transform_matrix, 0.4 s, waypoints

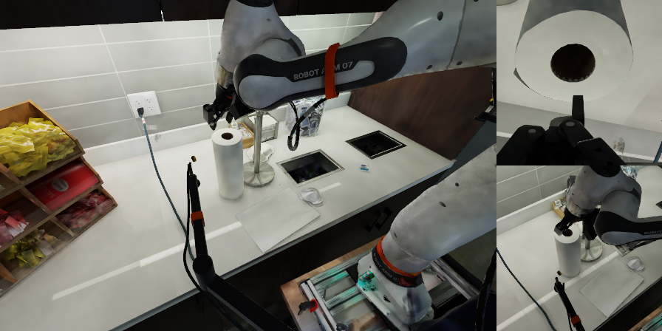R 471 379 354, 40 15 -90, -35 94 0, 59. Camera -99 519 680, 70 -29 -65, -38 -93 0
matrix: -0.848 -0.349 0.399 0.471 -0.315 0.937 0.150 0.379 -0.427 0.002 -0.904 0.354; gripper: 0.059

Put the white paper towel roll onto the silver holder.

matrix: -0.850 -0.344 0.398 0.486 -0.308 0.939 0.153 0.386 -0.427 0.008 -0.904 0.287; gripper: 0.060
